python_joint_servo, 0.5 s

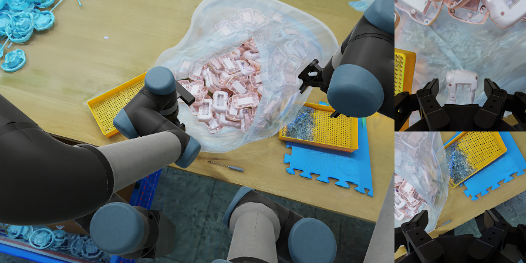R joints -205 -117 116 -89 -90 17, 328 -234 309, -1 1 -100, -67 -75 0, 85. L joints -212 -88 144 -146 -90 8, 356 160 26, 0 0 -100, -66 -75 0, 69. Camera -25 42 936, 37 2 -93, 8 -100 1
right.servo_j([-3.571, -2.040, 2.024, -1.547, -1.565, 0.291])
right.gripper.move(0.085)
left.servo_j([-3.705, -1.529, 2.507, -2.548, -1.573, 0.148])
left.gripper.move(0.069)

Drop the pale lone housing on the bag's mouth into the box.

left.servo_j([-3.705, -1.526, 2.508, -2.550, -1.573, 0.148])
left.gripper.move(0.013)
